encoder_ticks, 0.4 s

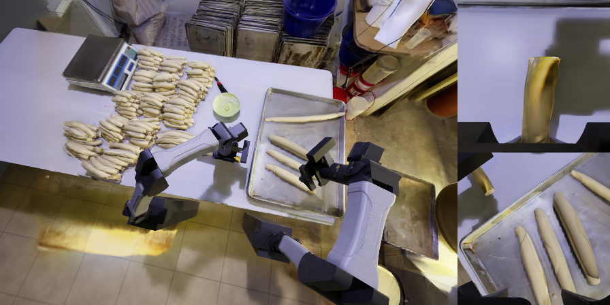R joints -18 87 84 -76 -30 -66, 283 -345 192, 31 42 -85, 78 -63 -2, 74. L joints -44 131 117 -73 -1 46, 330 32 73, 4 -2 -100, -100 0 -4, 37. Camera 113 -75 794, 30 7 -95, 21 -98 -1
1842,3034,3008,1179,1710,1297,74,1547,3539,3380,1215,2039,2573,37

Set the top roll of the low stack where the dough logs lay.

1842,3034,3008,1179,1710,1297,74,1530,3581,3413,1222,2031,2539,34
